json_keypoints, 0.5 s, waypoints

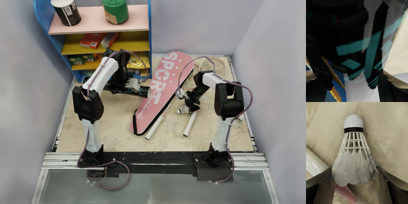R 309 -201 25, -29 51 -81, 95 26 -18, 55. L 370 219 154, -2 1 -100, -97 25 2, 66. Camera -166 10 954, 49 0 -87, 1 -100 0
{"right": {"points": [344.2, -262.3, 122.5, 273.6, -210.8, 32.2, 344.5, -191.3, 18.8]}, "left": {"points": [372.4, 217.5, 274.4, 328.4, 229.6, 155.4, 411.5, 207.8, 153.5]}}

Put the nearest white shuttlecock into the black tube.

{"right": {"points": [300.7, -204.9, 222.4, 275.8, -158.6, 109.2, 341.8, -143.6, 121.7]}, "left": {"points": [372.3, 217.7, 275.1, 348.7, 224.4, 155.5, 392.5, 212.6, 154.8]}}
